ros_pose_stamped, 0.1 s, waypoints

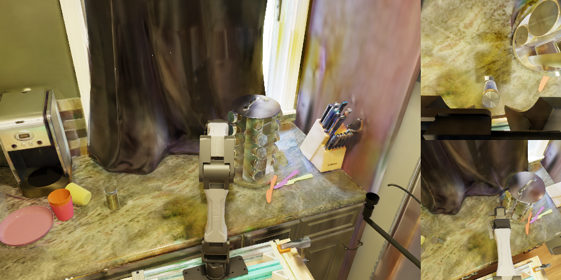R 277 -97 107, 19 -4 -98, -15 -99 1, 70. Camera -654 214 955, 80 -24 -55, -29 -96 0
pose: {position: {x: 0.2774, y: -0.0967, z: 0.1071}, orientation: {x: 0.992, y: -0.075, z: 0.097, w: 0.011}}
gripper: {position: 0.0699}

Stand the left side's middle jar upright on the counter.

pose: {position: {x: 0.2781, y: -0.0956, z: 0.1497}, orientation: {x: 0.970, y: -0.110, z: 0.217, w: 0.027}}
gripper: {position: 0.0733}
